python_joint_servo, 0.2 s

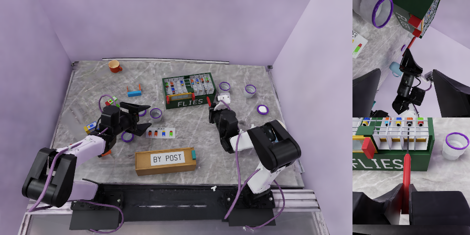R joints 21 98 26 59 10 2, 400 -180 94, 96 18 -22, 19 -98 0, 12. L joints -17 77 28 21 19 -99, 326 116 146, 71 -55 -44, 52 -1 85, 82. Camera -164 16 965, 51 -3 -86, -1 -100 2
right.servo_j([0.365, 1.714, 0.454, 1.035, 0.182, 0.043])
right.gripper.move(0.012)
left.servo_j([-0.289, 1.344, 0.484, 0.372, 0.324, -1.720])
left.gripper.move(0.082)

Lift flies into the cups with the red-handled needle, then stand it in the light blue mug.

right.servo_j([0.365, 1.715, 0.455, 1.035, 0.182, 0.043])
right.gripper.move(0.000)
